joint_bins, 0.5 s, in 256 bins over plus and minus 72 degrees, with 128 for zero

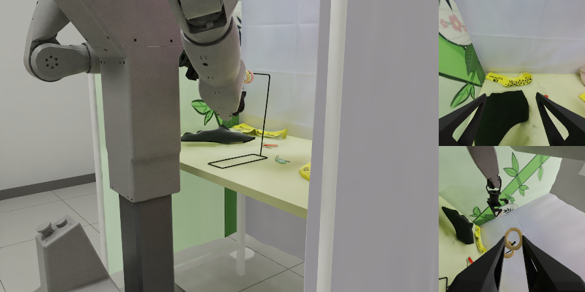R joints 40 -48 25 115 67 29 -47, 211 -101 297, 49 80 34, 15 -46 87, 30. L joints -31 3 3 -125 5 27 1, 442 242 273, 92 -2 -39, 0 -100 4, 89. Camera -518 -1061 338, 59 78 -22, 80 -60 -1

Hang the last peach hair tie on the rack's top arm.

121 134 126 124 125 134 134 85 128 128 128 128 128 128 128 253
